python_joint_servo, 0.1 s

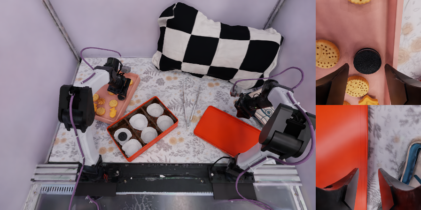R joints -27 95 64 -54 -30 -82, 291 -388 73, 28 42 -86, 84 -54 2, 34. L joints -8 115 85 -38 7 12, 427 240 52, 35 -14 -93, -37 -93 1, 55. Camera -123 11 857, 51 2 -86, 1 -100 -2
right.servo_j([-0.469, 1.660, 1.113, -0.951, -0.522, -1.439])
right.gripper.move(0.034)
left.servo_j([-0.131, 2.011, 1.484, -0.672, 0.114, 0.213])
left.gripper.move(0.055)

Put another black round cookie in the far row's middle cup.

left.servo_j([-0.130, 2.017, 1.440, -0.618, 0.115, 0.217])
